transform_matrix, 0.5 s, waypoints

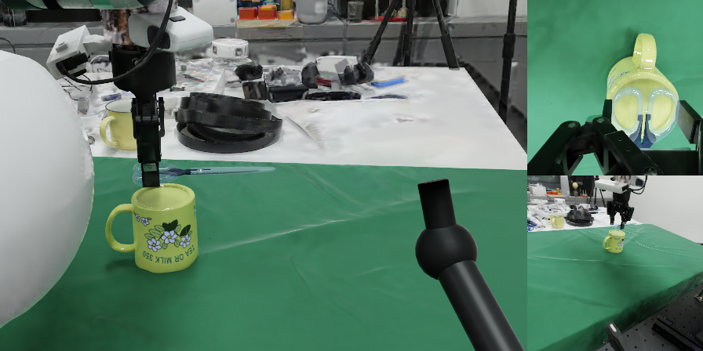R 547 -15 134, 1 2 -100, 97 23 2, 62. Camera -217 -205 464, 92 5 -40, 6 -100 0
matrix: -0.231 0.973 0.011 0.547 0.973 0.231 0.021 -0.015 0.018 0.016 -1.000 0.134; gripper: 0.062

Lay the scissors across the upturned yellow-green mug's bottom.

matrix: -0.212 0.977 -0.004 0.545 0.977 0.212 -0.002 0.013 -0.001 -0.004 -1.000 0.121; gripper: 0.023
